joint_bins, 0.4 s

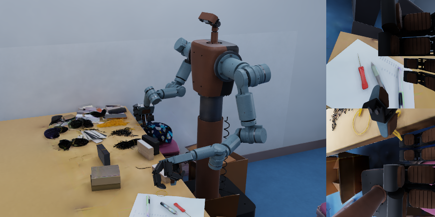R joints 124 -102 -104 -59 144 -107 -73, 351 -313 -7, 22 73 -64, 46 50 73, 23, tips -72 -78 103, -73 -109 110, -52 -122 109, -14 -81 60, 5 -92 53. L joints -82 -76 -123 85 -115 -26 -47, 501 597 106, 2 44 -90, 88 41 22, 47, tips -74 75 107, -79 132 114, -56 144 113, -12 83 61, 8 91 52. Camera 937 1743 893, -32 -88 -34, -94 34 0

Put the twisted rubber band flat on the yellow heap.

128 127 127 130 128 128 130 44 128 128 128 128 128 128 128 128 128 128 128 128 128 128 128 128 128 128 128 128 128 128 83 128 128 128 128 128 128 128 128 128 128 128 128 128 128 128
